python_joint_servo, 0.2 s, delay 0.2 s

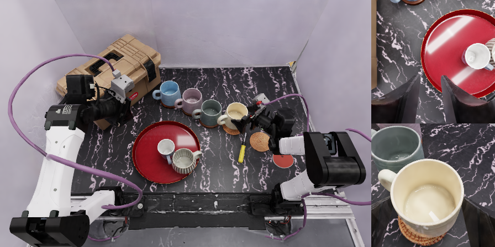R joints 0 90 23 54 -42 -10, 361 -199 109, 73 66 -17, 68 -74 2, 90. L joints 0 63 72 -56 28 28, 267 239 266, 59 -47 -65, -63 -78 -1, 27. Camera -126 22 852, 51 2 -86, 0 -100 -3
right.servo_j([-0.003, 1.573, 0.393, 0.946, -0.731, -0.169])
right.gripper.move(0.090)
left.servo_j([0.002, 1.106, 1.257, -0.985, 0.492, 0.497])
left.gripper.move(0.027)

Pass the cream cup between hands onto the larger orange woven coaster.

right.servo_j([-0.005, 1.595, 0.383, 0.919, -0.756, -0.179])
right.gripper.move(0.050)
left.servo_j([0.020, 1.095, 1.233, -1.002, 0.544, 0.543])
